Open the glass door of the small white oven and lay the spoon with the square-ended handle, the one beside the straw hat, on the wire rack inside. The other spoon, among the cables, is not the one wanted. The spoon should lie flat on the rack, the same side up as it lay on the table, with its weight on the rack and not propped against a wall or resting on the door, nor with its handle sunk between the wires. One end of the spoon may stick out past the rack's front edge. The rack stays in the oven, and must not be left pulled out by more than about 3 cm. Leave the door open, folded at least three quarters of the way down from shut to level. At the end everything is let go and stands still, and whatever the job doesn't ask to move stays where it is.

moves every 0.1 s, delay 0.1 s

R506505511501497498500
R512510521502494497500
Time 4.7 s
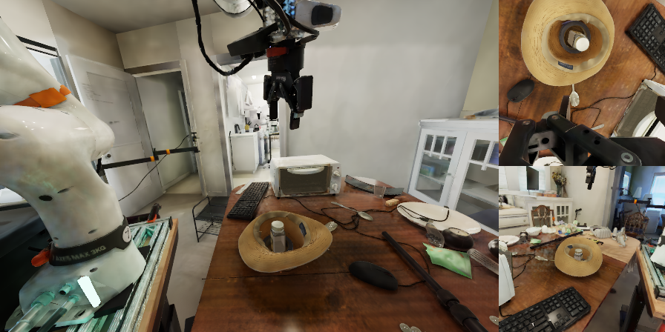C516 R525502353500596529463473589089e408417318

R519515533503491495500
R523519540504489494500
R526521542505488493500
R527520543505487493500
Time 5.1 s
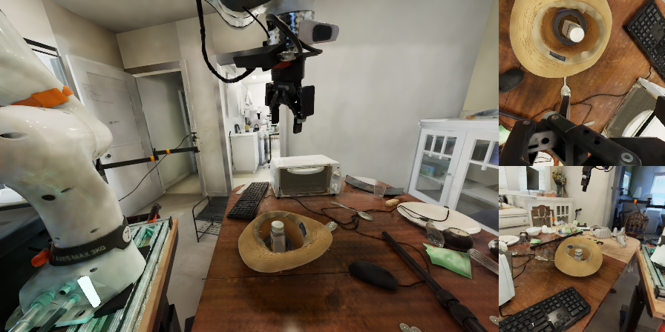C516 R529506361502595531454473585089e413416319

R528519542505487493500
R530517542505487493500
R524511531504491494500
R525511531504491494500
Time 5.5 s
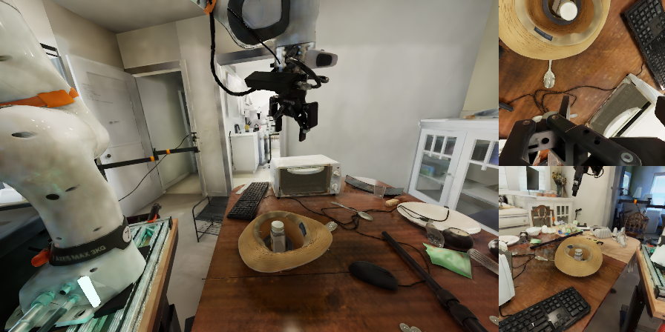C516 R535513374503593536442473577089e421416323

R526512534504490494500
R528514539505489493500
R524511532504491494500
R525513533504491494500
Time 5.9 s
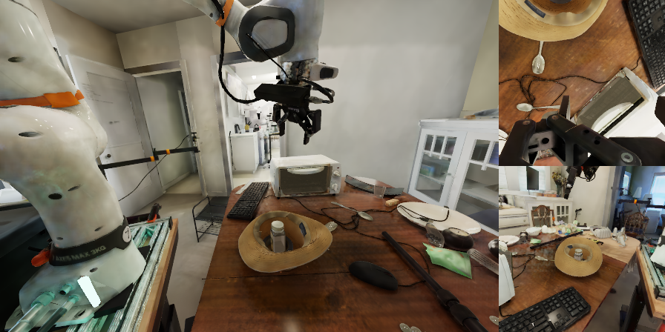C516 R540516382505592539434474571089e427417326

R526513535504490494500
R529514540505489493500
R524511532504491494500
R526513533504491494500
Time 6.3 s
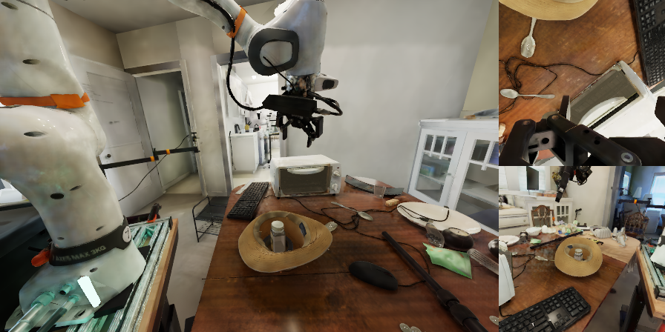C516 R545521393505590543426475562089e435419332

R527514535504490493500
R530515540505489493500
R525512532504492494500
R526514534504491494500
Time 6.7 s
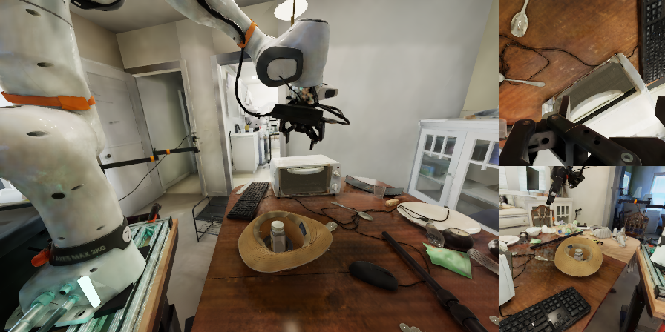C516 R550525402506589546419477554089e442421337

R527515536504490493500
R529516541505489492500
R525512533504492494500
R526514534504492494500
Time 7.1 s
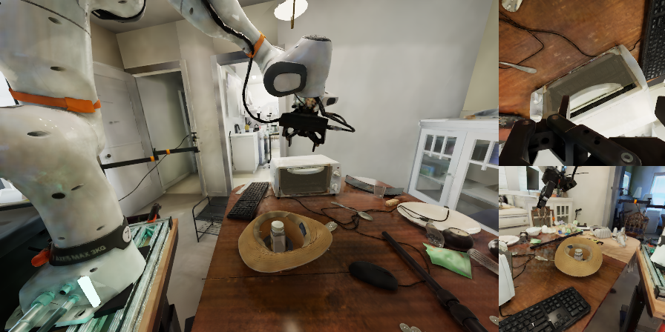C516 R555530411505587549413480545089e449425342

R528514536504491493500
R531516541505489492500
R526513533504491494500
R527515534504491494500
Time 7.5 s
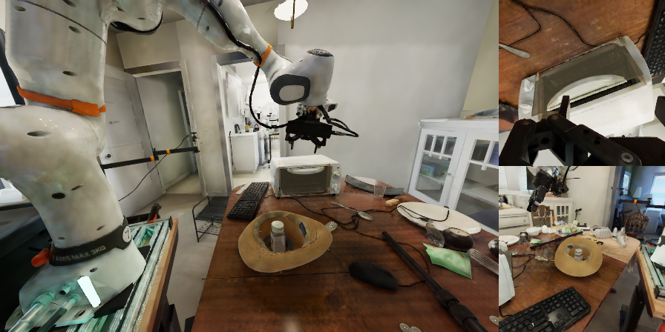C516 R559533419505585552409483538089e455429346

R529515536505491493500
R531516541506489492500
R526512533505492494500
R528514534505492494500
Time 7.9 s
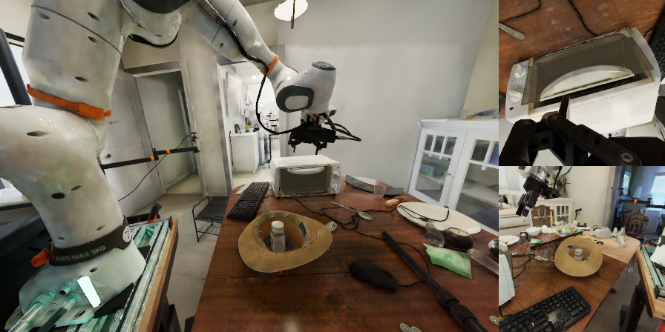C516 R565538430504584555405487527089e462436351

R529514536506491494500
R532515541507489493500
R526512532506492494500
R526514532506492495500
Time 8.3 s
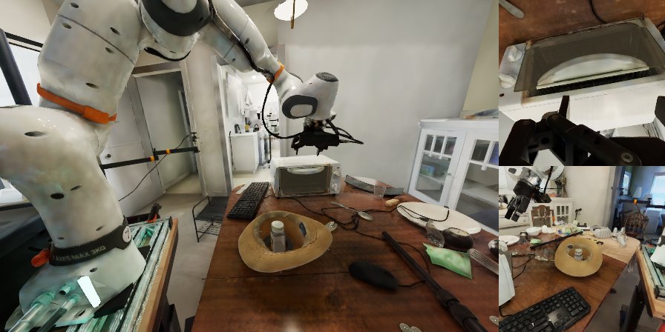C516 R570542439504582558402492518089e468443355

R525512531505492495500
R524510531506491495500
R522509529505492496500
R518508524505493497500
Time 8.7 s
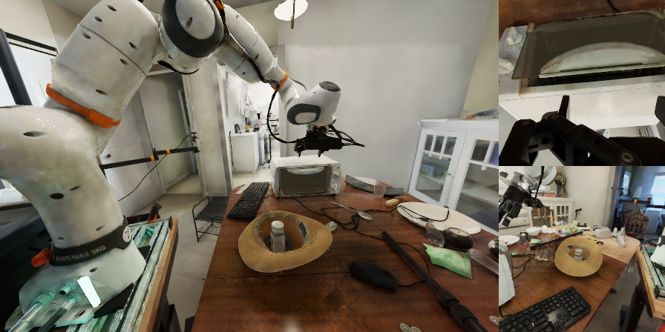C516 R575546445504580560401496512089e473450358

R516507520504493498500
R513505516504494498500
R511503514503494498500
R509503512503495499500
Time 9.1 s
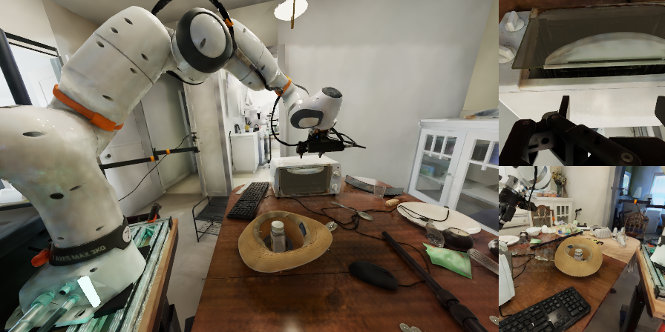C516 R578548451503579562400498508089e477456360

R508503512503495499500
R508503511502495499500
R507503509502495499500
R506502506502496500500
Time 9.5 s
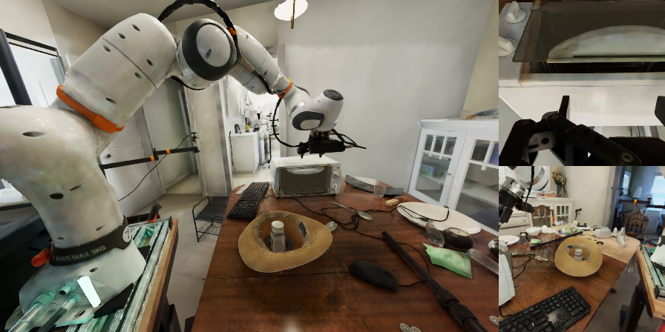C516 R580549454503578563400500505089e478459361

R504502504501497500500
R503501502501497500500
R502500502501497500500
R502500501501497500500
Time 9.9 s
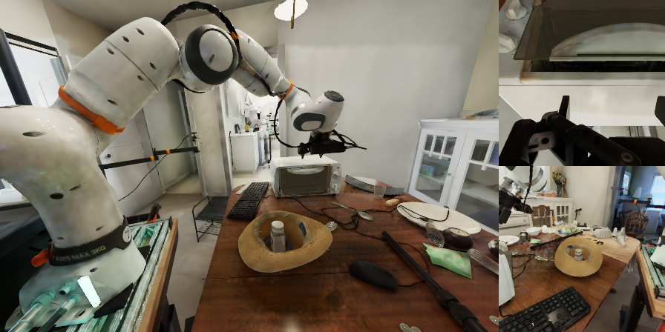C516 R581550455503577564400500504089e479461362

hold
hold
hold
hold
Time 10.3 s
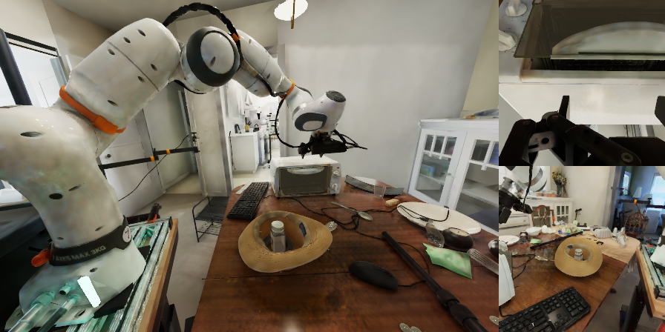C516 R581549455501577564400500502089e480462361

hold
hold
hold
hold
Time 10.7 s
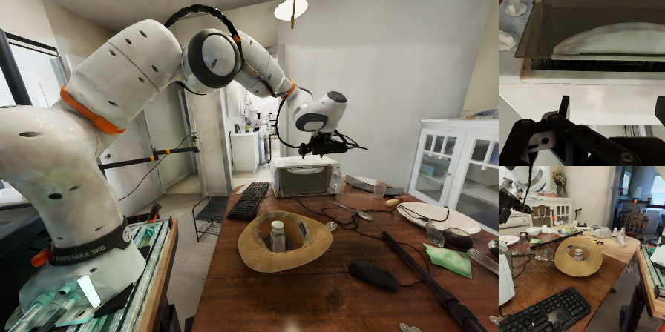C516 R581550455501577564400500502089e480463361

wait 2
R495507507
R491514514
R490522516
R491528516
R497528511
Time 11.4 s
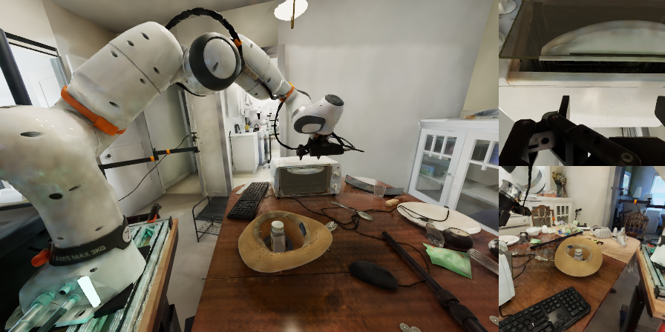C516 R578554458498577564400498500089e480465362

R502527506500503498500
R505524503500503498500
R507521502501503498500
R507519500501502497500
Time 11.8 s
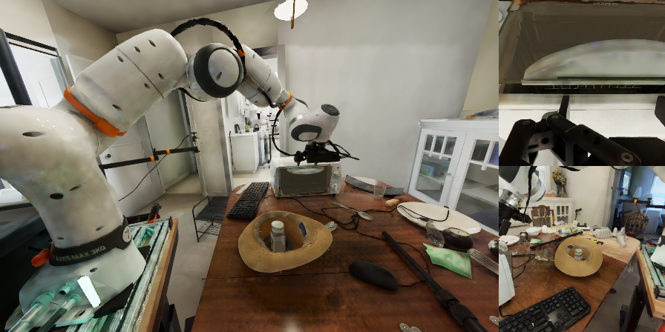C516 R576562459498577563400498500089e481468364

R507518499501502497500
R506513493502502498500
R506508489502503498500
R506509479502503498500
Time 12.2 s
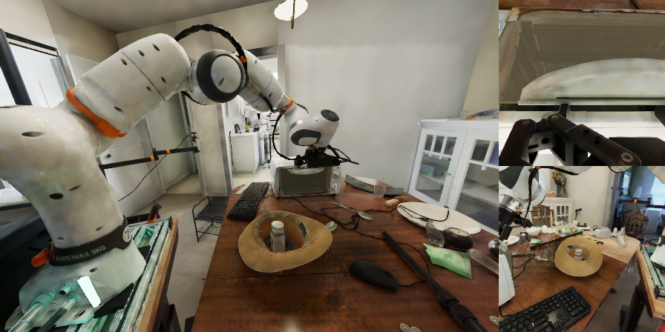C516 R577565459498577563400498500089e482470364

R505512470501503498500
R503518459500502498500
R500522451
R497527447
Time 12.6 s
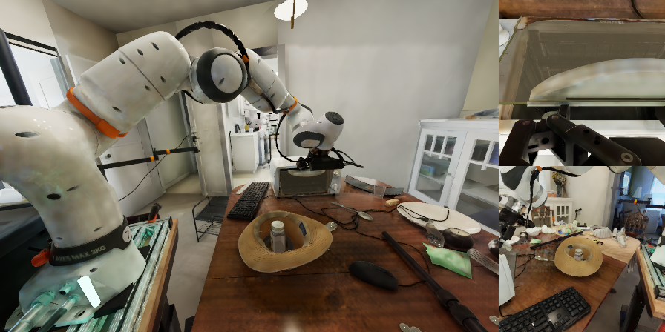C516 R579568452499576565400499500089e484470361

R494530447499503498500
R492525456499503499500
R491528460
R491530463
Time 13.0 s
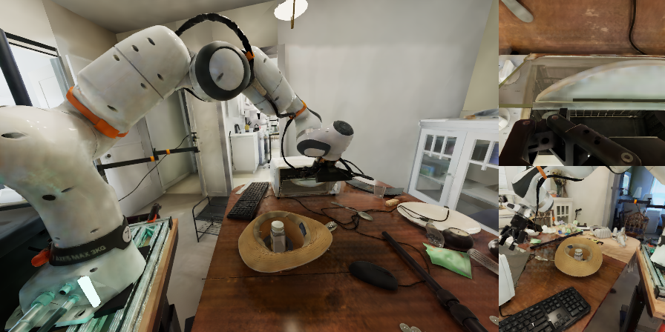C516 R580577439499576564400498500089e486469356

R492527469
R493530472
R494532476
R495532479500502498500
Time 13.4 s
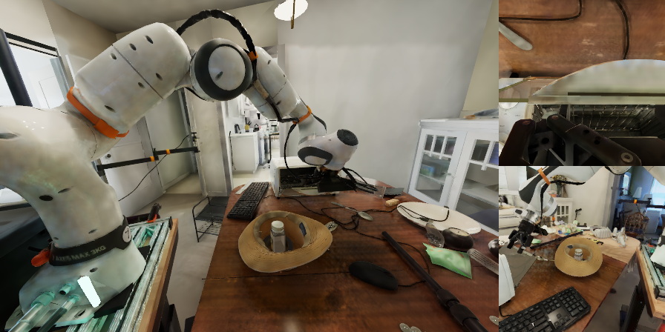C516 R578584432499577564400498500089e487470353

R496529482500502498500
R497526486500503498500
R498522488499503498500
R498518491499503498500
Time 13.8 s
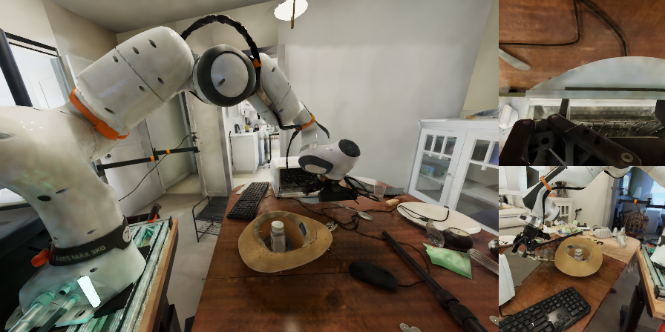C516 R578590429498576565400498499089e489473352

R498516492499503498500
R499515493500503498500
R500515493500503499500
R500515493500503499500
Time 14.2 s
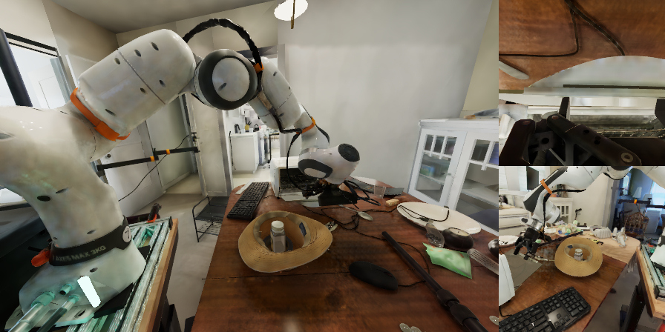C516 R577593428498577564400499499089e489474351

R501513493500503498500
R501510495500503498500
R502508496500503498500
R502506497500503498500
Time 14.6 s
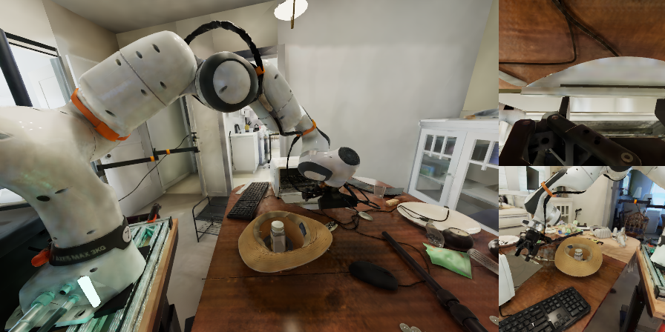C516 R577595427498577564400498499089e490476351

R503506497500503498500
R503505497500503498500
R502505497500503499500
R500504497
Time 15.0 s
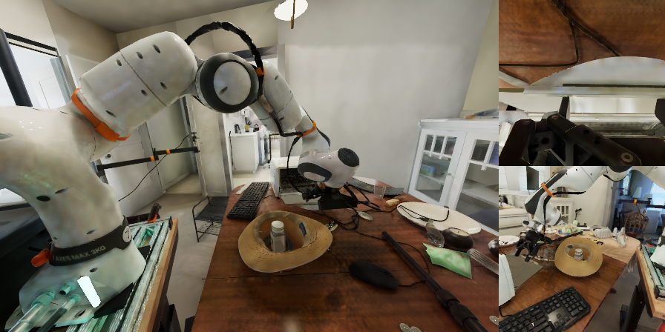C516 R577596427500576564400499501089e490476351

R499502498
R498500499
R498499499
R498498499
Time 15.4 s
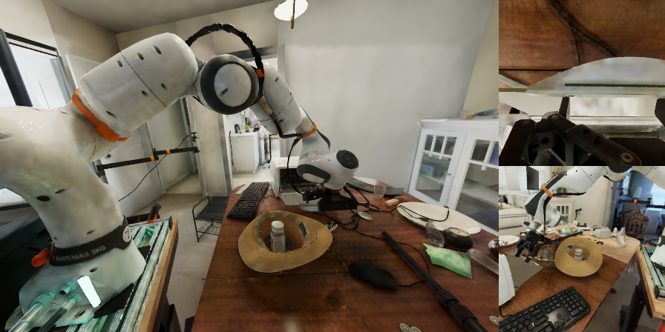C516 R578597426501576564400500502089e490476351

R498498499
R498498499
R498498499
R498498499
R498498499
R498498499
R499498500
R500498500
R500498500
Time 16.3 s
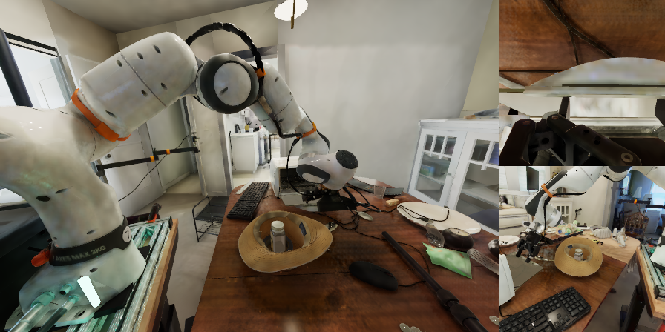C516 R577598426501577564400499502089e490476351

R501498500
R501498500
hold
hold
hold
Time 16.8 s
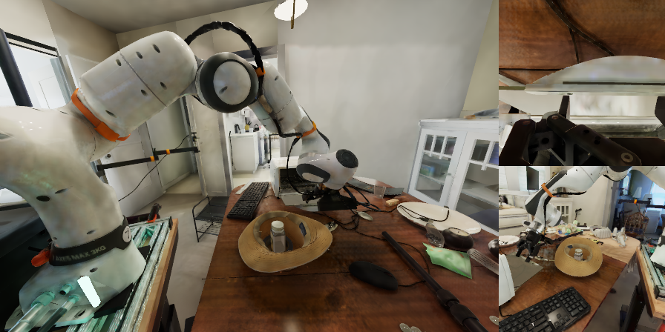C516 R577597426501577564400500502089e490475351

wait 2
R499490499498502500500
R499479498496505500500
R498474495491511501488
R496472492487515502488
R493478490484518503482
